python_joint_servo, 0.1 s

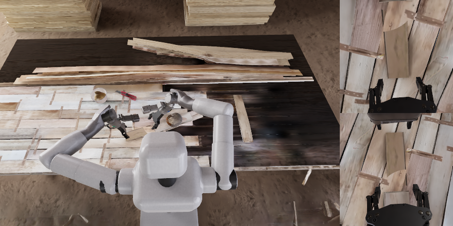R joints 98 8 -126 -67 69 6 48, 422 103 93, -19 56 -81, 95 32 0, 71. L joints -83 71 96 -109 -29 51 -56, 371 264 72, 6 -20 -98, -95 -31 0, 71. Camera -151 -12 1224, 50 -1 -87, -2 -100 0
right.servo_j([1.710, 0.148, -2.198, -1.169, 1.200, 0.105, 0.844])
right.gripper.move(0.071)
left.servo_j([-1.456, 1.233, 1.680, -1.903, -0.506, 0.886, -0.977])
left.gripper.move(0.071)

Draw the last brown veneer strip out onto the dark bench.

right.servo_j([1.702, 0.146, -2.200, -1.167, 1.198, 0.101, 0.836])
right.gripper.move(0.072)
left.servo_j([-1.451, 1.220, 1.687, -1.902, -0.497, 0.901, -0.968])
left.gripper.move(0.072)
